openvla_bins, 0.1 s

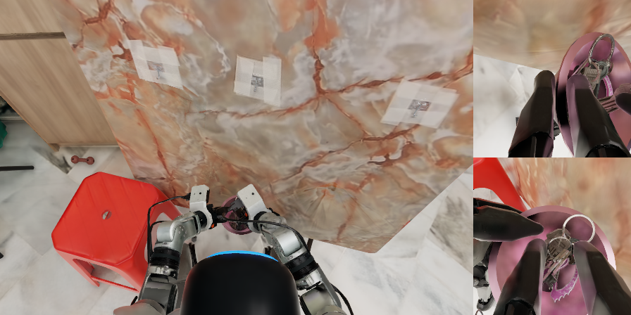R 14 141 856, -43 -13 89, 80 -52 31, 19. L -36 150 896, 52 -11 85, 83 -17 -53, 8. Camera 934, -1 -53 -85

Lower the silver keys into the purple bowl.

127 127 131 124 131 126 0 128 128 128 128 128 128 0
